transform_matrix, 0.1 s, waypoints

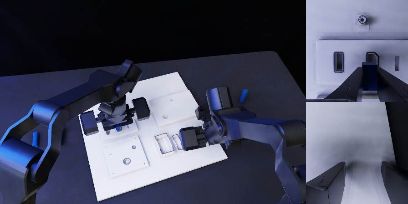R 335 -230 21, 47 3 -88, 6 -100 0, 32. L 399 34 50, 28 5 -96, 19 -98 0, 9. Camera -109 -10 734, 65 -8 -76, -14 -99 -1
right matrix: 0.879 0.065 0.473 0.335 0.056 -0.998 0.033 -0.230 0.474 -0.003 -0.881 0.021; gripper: 0.032
left matrix: 0.939 0.195 0.284 0.399 0.187 -0.981 0.055 0.034 0.289 0.002 -0.957 0.050; gripper: 0.009

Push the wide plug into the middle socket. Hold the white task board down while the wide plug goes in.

right matrix: 0.895 0.061 0.441 0.329 0.052 -0.998 0.032 -0.230 0.442 -0.006 -0.897 0.013; gripper: 0.033
left matrix: 0.939 0.187 0.287 0.405 0.180 -0.982 0.053 0.030 0.292 0.002 -0.956 0.047; gripper: 0.001
